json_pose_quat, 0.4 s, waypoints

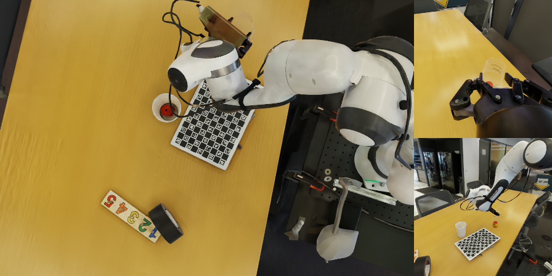R 545 -217 147, -27 -73 -63, -94 33 1, 62. Camera 488 219 1473, 3 -7 -100, -94 -35 0
{"arm": {"position": [0.545, -0.217, 0.147], "rotation": [0.356, 0.522, -0.735, 0.246], "gripper": 0.062}}

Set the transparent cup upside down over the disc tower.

{"arm": {"position": [0.554, -0.207, 0.145], "rotation": [0.359, 0.508, -0.737, 0.263]}}
